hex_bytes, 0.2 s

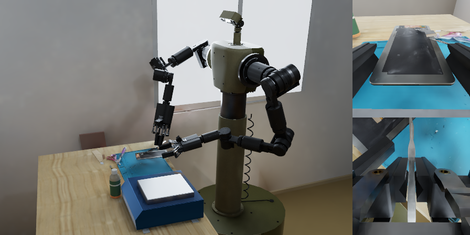R -91 761 1707, -19 92 -34, -86 1 52, 8. L -76 774 1624, -95 23 -21, -22 0 98, 73. Camera 859, 0 34 94, 100 0 0

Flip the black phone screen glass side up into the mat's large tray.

7DA81B7B7800800800F8C80080080080080080022B
